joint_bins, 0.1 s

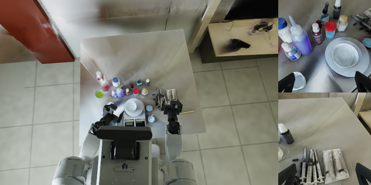R joints 32 -4 -4 125 -4 -27 1, 435 -260 149, 92 -1 -40, -1 -100 1, 89. L joints -32 18 -11 -132 1 41 14, 373 99 150, 69 -42 -58, -52 -85 0, 89. Camera 80 -46 1426, 31 0 -95, 2 -100 0

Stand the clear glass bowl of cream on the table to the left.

128 128 128 128 128 128 128 252 131 131 123 129 127 131 131 252
